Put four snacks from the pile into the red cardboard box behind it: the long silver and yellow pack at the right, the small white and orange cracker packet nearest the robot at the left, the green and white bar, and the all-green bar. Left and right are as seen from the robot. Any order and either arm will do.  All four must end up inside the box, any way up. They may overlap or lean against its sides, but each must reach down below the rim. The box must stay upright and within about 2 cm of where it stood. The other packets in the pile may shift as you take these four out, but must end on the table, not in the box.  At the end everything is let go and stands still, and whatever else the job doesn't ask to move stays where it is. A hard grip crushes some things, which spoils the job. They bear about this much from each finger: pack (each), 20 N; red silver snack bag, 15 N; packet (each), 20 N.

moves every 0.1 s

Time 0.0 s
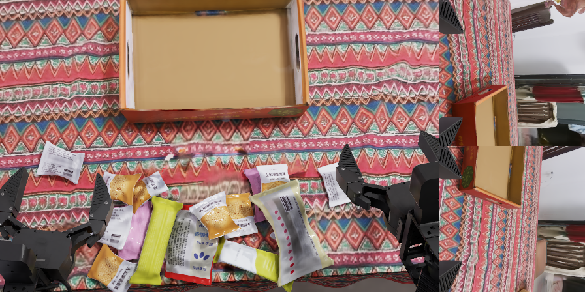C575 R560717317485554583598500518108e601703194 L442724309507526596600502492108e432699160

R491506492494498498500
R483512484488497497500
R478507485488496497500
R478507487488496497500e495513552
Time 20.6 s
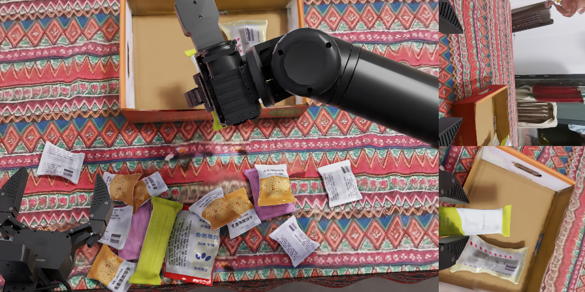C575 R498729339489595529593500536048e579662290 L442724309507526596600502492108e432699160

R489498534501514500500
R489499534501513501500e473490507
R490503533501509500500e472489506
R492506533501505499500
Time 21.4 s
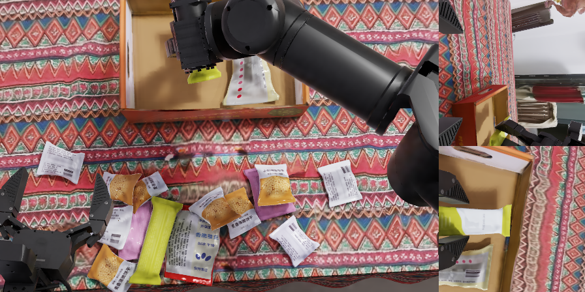C575 R491738360494595532598500520048e558659292 L442724309507526596600502492108e432699160

R500523502
R500514501
R500510500
R500511500
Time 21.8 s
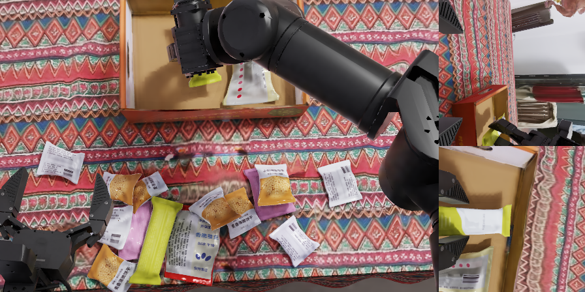C575 R491743361494595532598500520048e556661291 L442724309507526596600502492108e432699160

R500512499
R500510500
R500509500
R500509500
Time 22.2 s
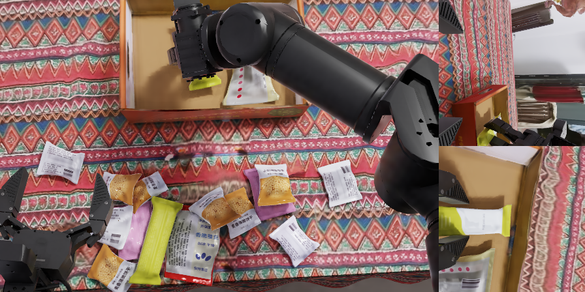C575 R491747361494595532598500520048e555662291 L442724309507526596600502492108e432699160

R500509499
R500507500
R500505500
R500502500
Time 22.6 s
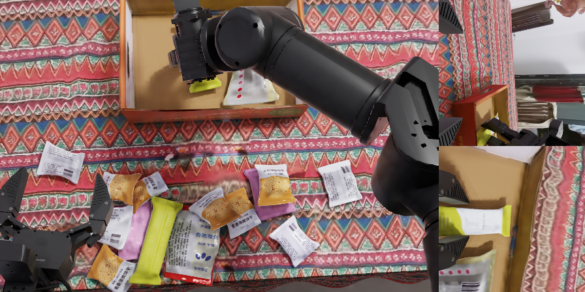C575 R491749361494595532598499520048e554663291 L442724309507526596600502492108e432699160

hold
hold
R500500500500500500514
R500500500500500500514
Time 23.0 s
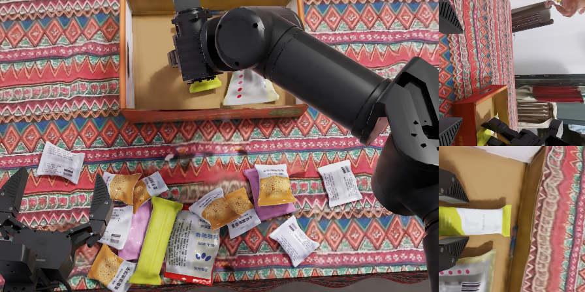C575 R491750361494595532598499520053e554663290 L442724309507526596600502492108e432699160

R500500500500500500511
hold
hold
hold
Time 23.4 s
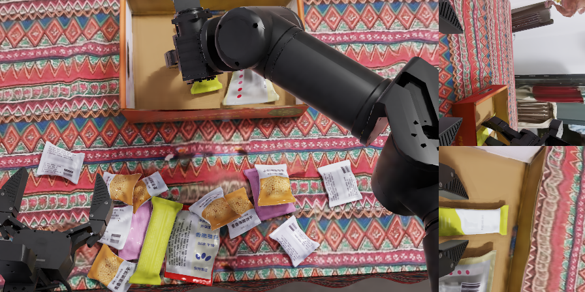C575 R491750361494595532598499520060e555663291 L442724309507526596600502492108e432699160

hold
R500484499
R499467497
R495458490
R494459481
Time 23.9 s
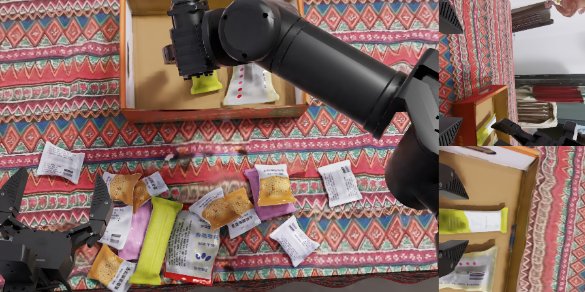C575 R491738357495595532598498520060e559661292 L442724309507526596600502492108e432699160

R492472472500501502500
R491482470500502502500
R491494465498503502500
R491497464498505503500
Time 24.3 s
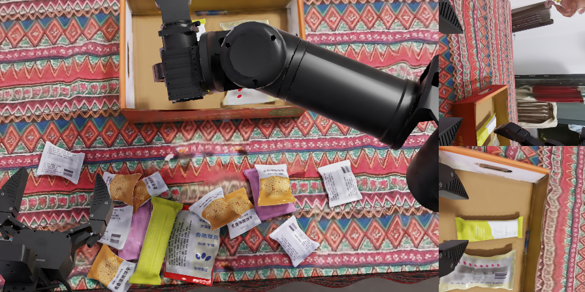C575 R488731345495595531599501515060e566663291 L442724309507526596600502492108e432699160

R492500464498505503500
R492501464498504502500
R492501464498505502500e506502499
R491501464498505502500e505498500
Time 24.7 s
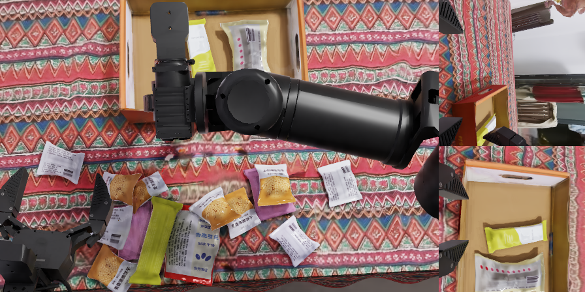C575 R485731331494595529600504506060e569668290 L442724309507526596600502492108e432699160

R494501466499504501500
R493501465498504501500
R493502464498505501500
R492501464498505502500e497499500
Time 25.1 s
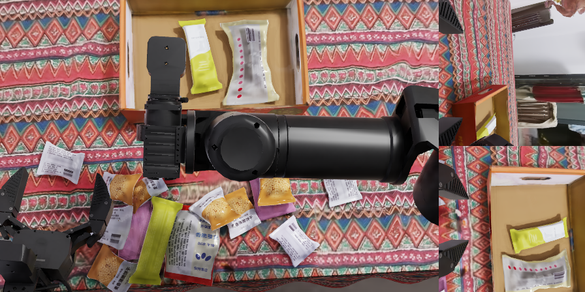C575 R483732318495596528600506497060e569670289 L442724309507526596600502492108e432699160

R491502462498504502500e496495502
R493500466499504501500
R492501465499504501500
R492501465499504501500e488486506
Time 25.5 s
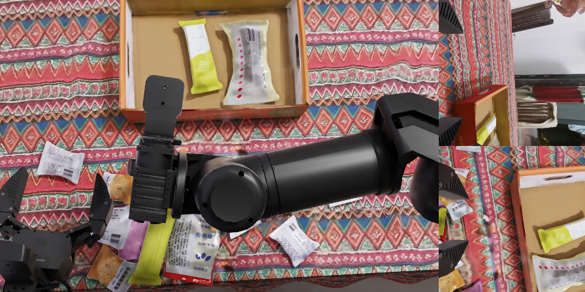C575 R480732306494596526599508490060e567669289 L442724309507526596600502492108e432699160

R493502465499504501500
R493503466499504501500
R494506465499504501500
R494506465499504501500
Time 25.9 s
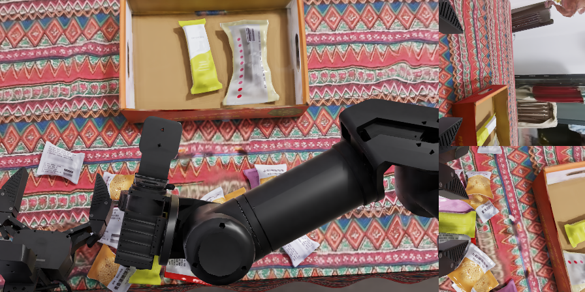C575 R477734290494597524598511481060e559665290 L442724309507526596600502492108e432699160

R497504479
R497504482499501500500
R497506481499503501500e483489501
R496506478499502501500e480488501
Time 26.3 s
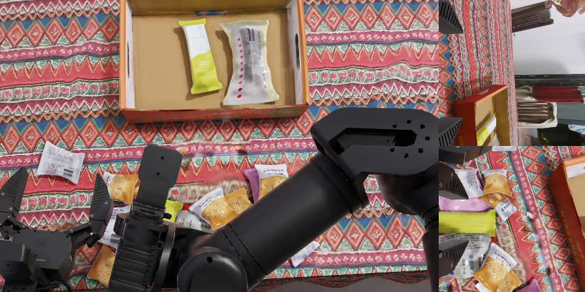C575 R475736282494597523597512477060e553663290 L442724309507526596600502492108e432699160

R498502489
R499503491
R499504490
R498504489500500500500e491500498
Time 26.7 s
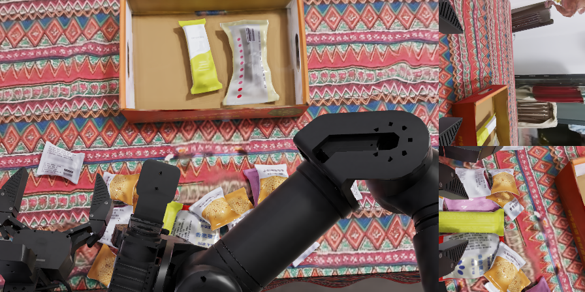C575 R475737279494597523596512477060e550662290 L442724309507526596600502492108e432699160

R499503490e494506497
R499503492
R499504491
R499503492499501500500
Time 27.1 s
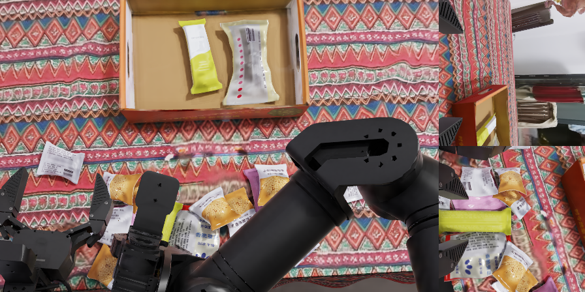C575 R474739275493597523596512476060e549665289 L442724309507526596600502492108e432699160

R499503493
R499501496
R499500497
hold
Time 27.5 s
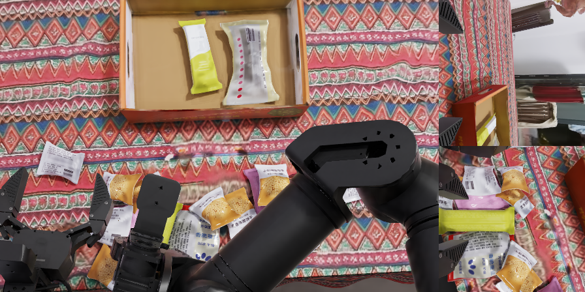C575 R474739274493597522596513476060e549667288 L442724309507526596600502492108e432699160

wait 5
R500509500498500500500
R499516500497500500500
R501518501497501499500
R501514501e497494502
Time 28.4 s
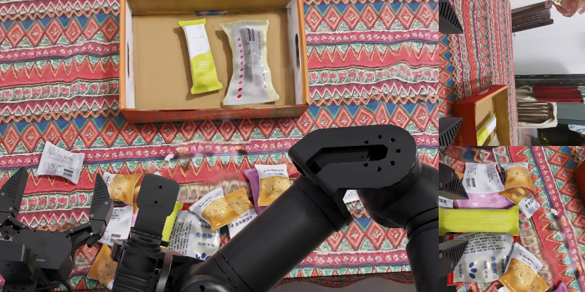C575 R473743273492598519596512476060e550669287 L442724309507526596600502492108e432699160

R501512501e496491503
R501508504
R501509502
R500509501
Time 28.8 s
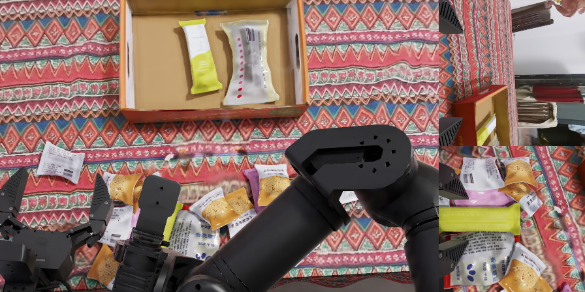C575 R473747273493598519596512475060e549669287 L442724309507526596600502492108e432699160

R500509501499500500500
R501508501e500499501
R501505502500500500495e499496501
R501502503501500500495
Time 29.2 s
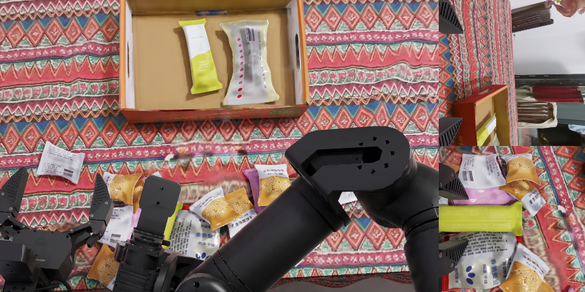C575 R473750273492598517596512476059e549669287 L442724309507526596600502492108e432699160

R501502502500500500490
R501501502500500499490
R501501502500500499490
R501501502500501500490
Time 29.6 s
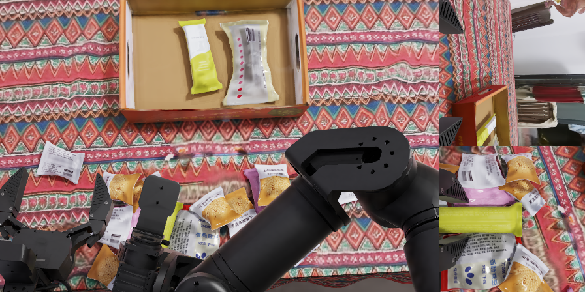C575 R473750273493598518596511476050e549669287 L442724309507526596600502492108e432699160

R501501501500501500490
R500501500500500500490
R500500500500500500490
R500500500500500500495
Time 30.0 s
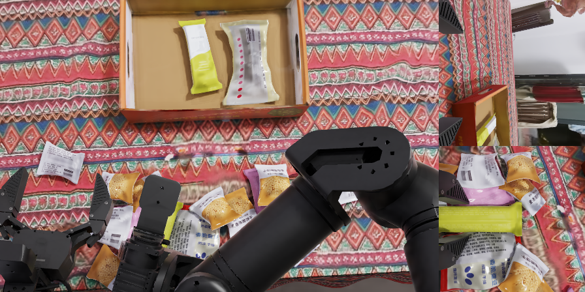C575 R473750273493598518596512476047e549669287 L442724309507526596600502492108e432699160

R500489500500500500495
R500479500500500500495
R499464504501500501505
R499457508
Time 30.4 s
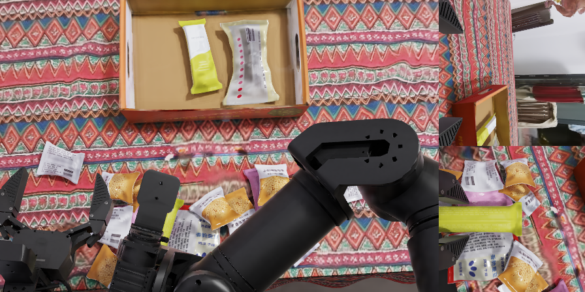C575 R474741274493598517596511475047e549664289 L442724309507526596600502492108e432699160

R499456518e506463511
R499459526e510461511
R499473522
R498489509
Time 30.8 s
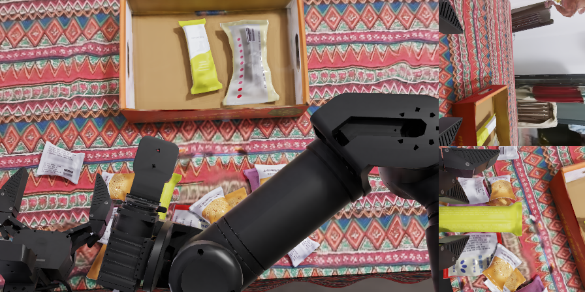C575 R474729281493598518596512475047e552654292 L442724309507526596600502492108e432699160

hold
hold
R501500514500498500500
R501500528501496499500
R503498538502497500500
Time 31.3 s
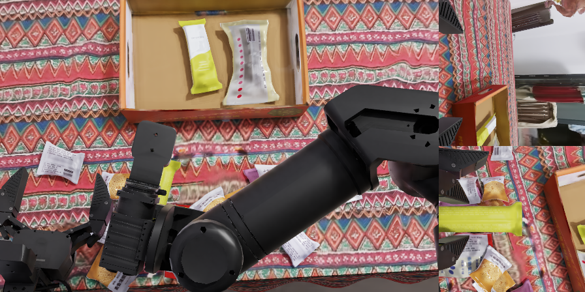C575 R474729287493598518597511480047e556653293 L442724309507526596600502492108e432699160

R502498537502497500500e514488503
R503498537501497500500e513489502
R502498538502497500500
R503498538502498500500
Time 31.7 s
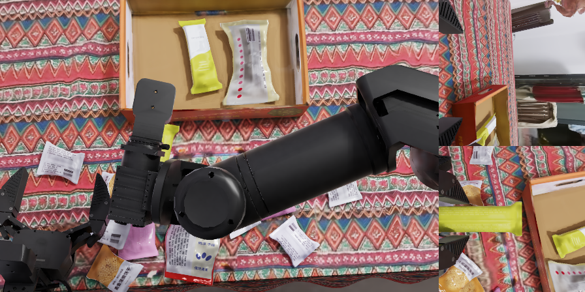C575 R475729301492598519598511485047e560650294 L442724309507526596600502492108e432699160

R502498537502497500500
R502498538502497500500
R503498538502497500500
R503498537501497500500e505505500
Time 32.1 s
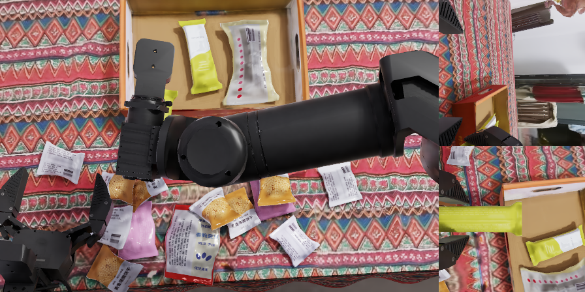C575 R475729314491597521599512491047e563648294 L442724309507526596600502492108e432699160

R503498537501497500500e503507499
R502500536501497500500
R502499536502497500500
R502498536502497500500
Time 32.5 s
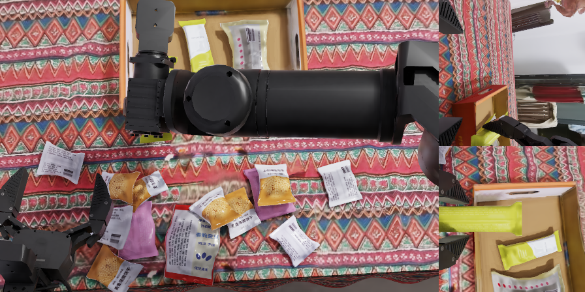C575 R476729328490597522599512496047e563649294 L442724309507526596600502492108e432699160

R502499536502496500500e493504499
R503503536502496499500e490508499
R501507534501497500500
R500515529
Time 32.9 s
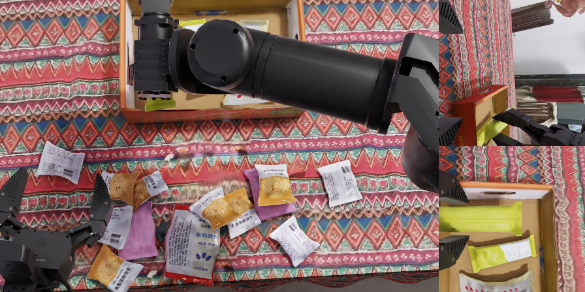C575 R476731344488597523599511503047e558651293 L442724309507526596600502492108e432699160

R502522525
R502528514
R502527506
R501523502e493517496
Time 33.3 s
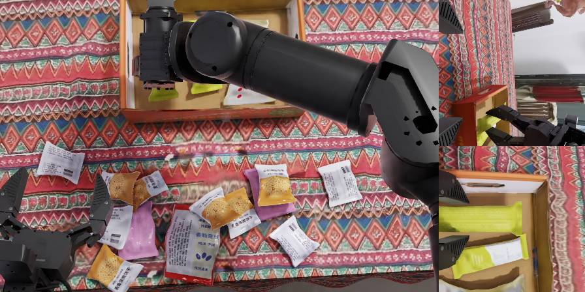C575 R477739349488596524599511503047e553654292 L442724309507526596600502492108e432699160

R501513501e497513497
R499510499
R498510499
R499511499
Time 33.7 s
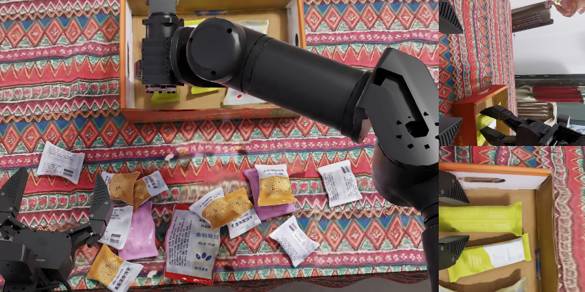C575 R477744350488596524599511503047e552658291 L442724309507526596600502492108e432699160

R500510499
R500508500
R500508500
R499508500
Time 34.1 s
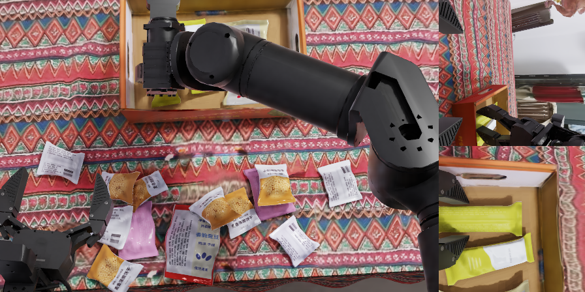C575 R477748350488596524599511503047e551659291 L442724309507526596600502492108e432699160

R500508499
R500505499e499507498
Re500506498
hold
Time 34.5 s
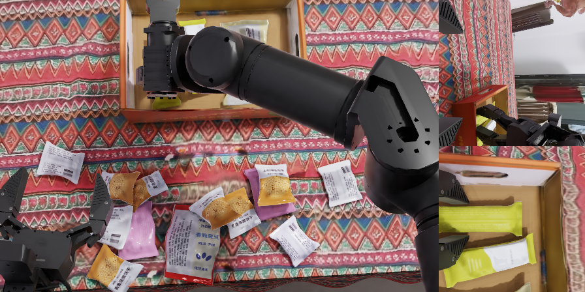C575 R477750349489597524599511503047e550661290 L442724309507526596600502492108e432699160

hold
hold
R500499500500500500514
R500499500500500500513
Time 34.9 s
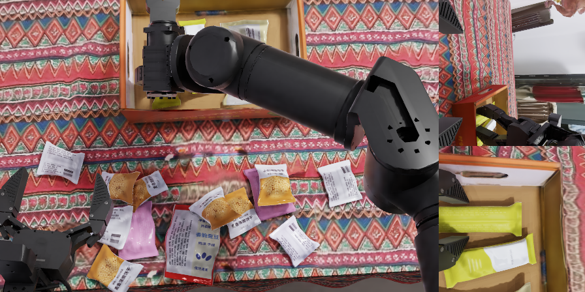C575 R477749349488597524599511503052e550661290 L442724309507526596600502492108e432699160

R500499500500500500510
hold
hold
hold
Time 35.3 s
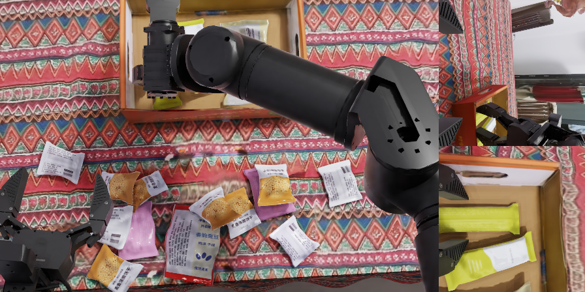C575 R477749350489597524599511503059e551661290 L442724309507526596600502492108e432699160

hold
R500485500 L502502496493502502480
R500470500 L503504493487503504480
R498472502 L502497495491503504483e473493504
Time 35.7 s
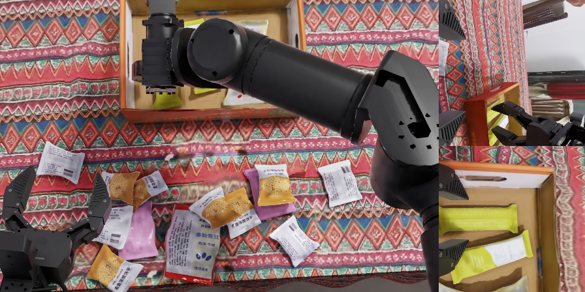C575 R477744349489597523599510503059e552659291 L442726307509536593599503489096e429698161

R503473501 L502498496492503503492e472495507
R510470497 L503503493489504504500
R512465500 L503499494490503504500
R519473498e527497502 L502497495488503505500
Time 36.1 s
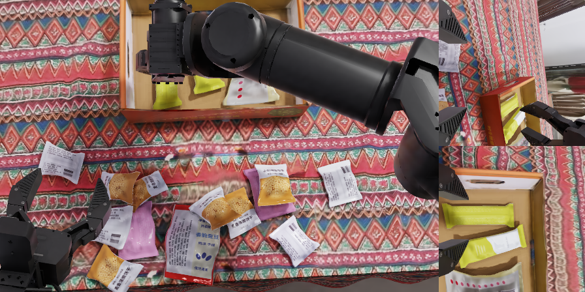C575 R482731349489597524599510503059e560654293 L444729303511553584599505484088e420699167

R526481496e533501500 L503500493485504505500
R531490494 L502495495485505506500e488529554
R532494493 L502496496485505506500e494534571
R534496493 L497493498487505507500
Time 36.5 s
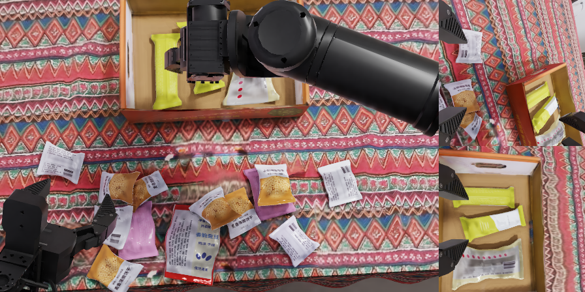C575 R494727347489596524599511503059e574654292 L447731298513572568596506475088e414708187

R520498496 L497493504494502504500
R520498496 L493501496488502505500e435468547
R526496493 L495502492483503506500e419445555
R536496494 L495505489478504507500e416426563
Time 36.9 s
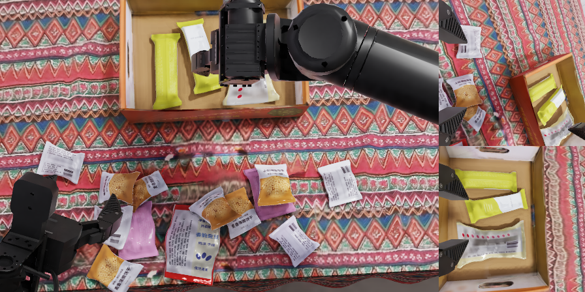C575 R503726346489596524599511503059e583654291 L449729298514578561595507470088e400703200

R534496493 L493509486474504509500e428417567
R534496493 L490511487475503510500e453426564
R534496493 L493509491481503509500
R534496494 L501506492483504507500
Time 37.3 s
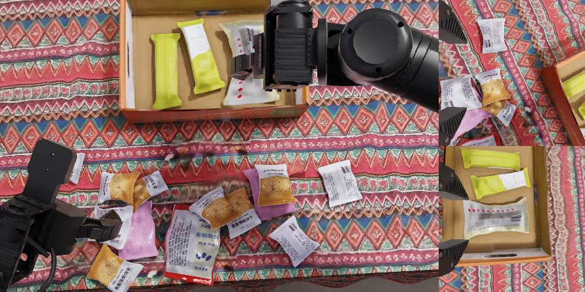C575 R519724343489597524599511503059e597653286 L448733291507596528592505461088e380677226

R533496493 L502504493483505506500e507489544
R534495494 L504504494483505505500e509488541
R533495494 L503505492485504506500
R533494494 L504506489487504505500
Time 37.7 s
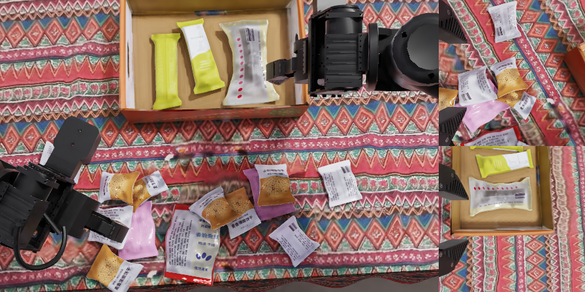C575 R533723340489597523599511503059e607651280 L450735286502600504589500455088e383672240

R519496496 L507509482493503503500
R506498500 L509512477
R498499499 L512512471e494492493
L510511474e493489494
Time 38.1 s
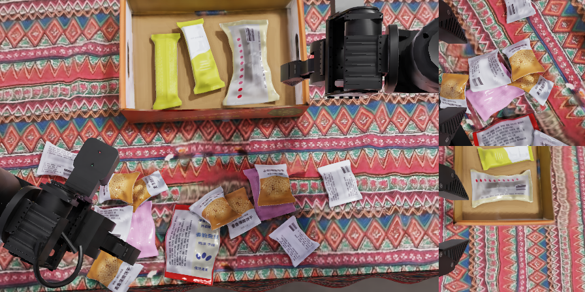C575 R537722340489597524599511503059e610651278 L454739278500600500589500454088e382670241

L507507481
L504504488
L503503490
L503504490e497493499
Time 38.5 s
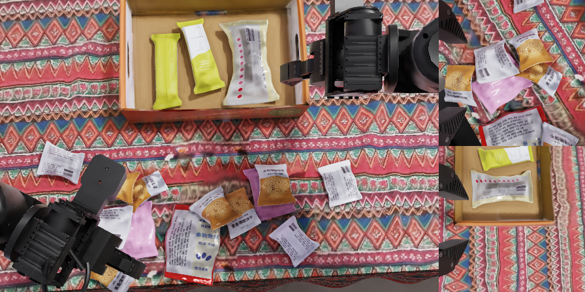C575 R536722340489597523599511503059e610651278 L456741273500600501588500453088e381668240

L504505489e497492500
L502503493
L502502493
L502502493
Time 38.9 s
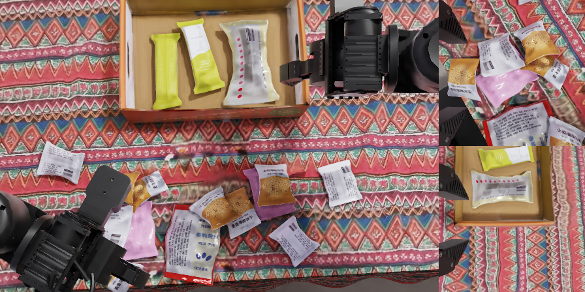C575 R536722340489597523599511503059e610651278 L457742270500600501588501453088e381667240

L503503492
L503503492
L501502495e499494502
L500501498e499493502
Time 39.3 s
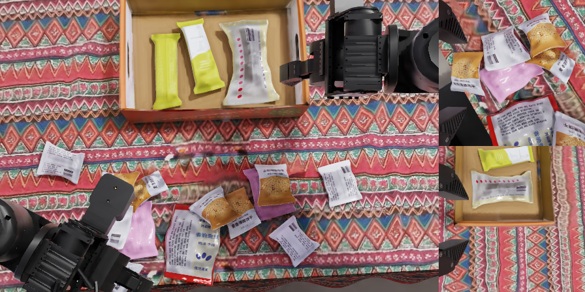C575 R536722340489597523599511503059e610651278 L458743268500600500588500453088e381666240

hold
hold
hold
hold
L499510499
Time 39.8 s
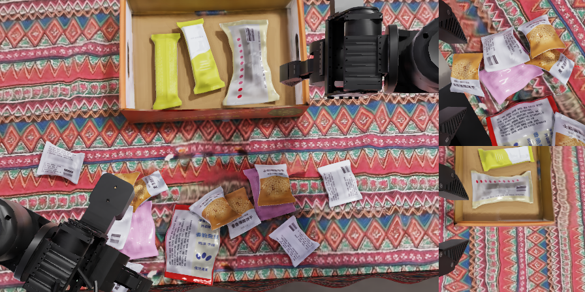C575 R536722340489597523599511503059e610651278 L458744268500600501588501453088e381666240

L499518499
L498519496498499500500
L500516497
L500513498
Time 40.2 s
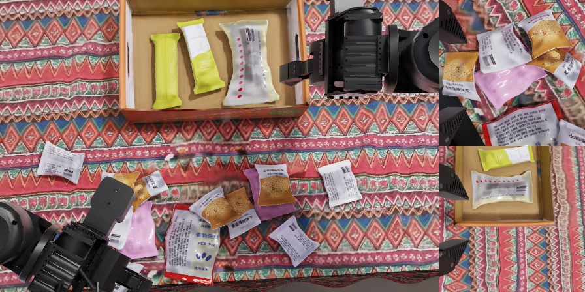C575 R536722340489597523599511503059e610651278 L458750268500600501589500454088e381668240

L501511498
L501509498
L501509498
L500509499
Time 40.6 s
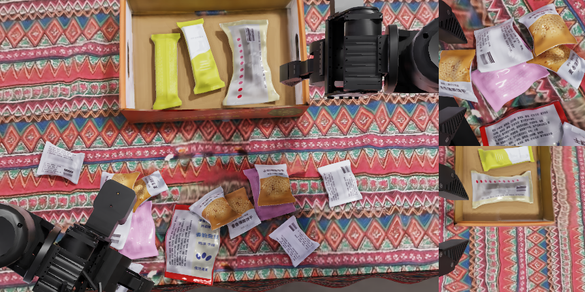C575 R536722340489597523599511503059e610651278 L458753268500600500589500454088e381669240

L500509499e500498502
L501506499e500497503
L500502500500500500495
L500501501501500500495
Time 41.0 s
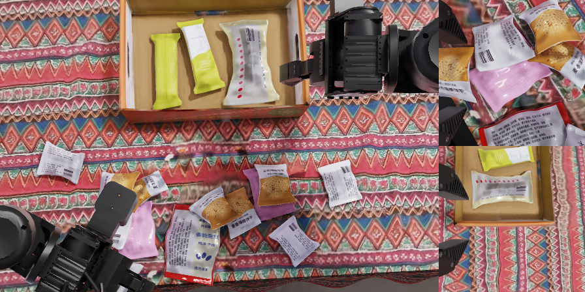C575 R536722340489597523599511503059e610651278 L458755268500600500589500454087e381668240

L500501500500500500495
L500501499500500500490
L500501499500500500490
L500501499500500500490
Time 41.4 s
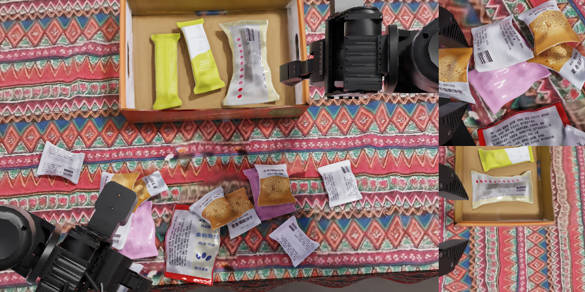C575 R536722340489597523599511503059e610651278 L458756268500600501589500454077e381668240

L500500499500500500490
L500500499500500500490
L500501499500500500490
L500501500499499500490
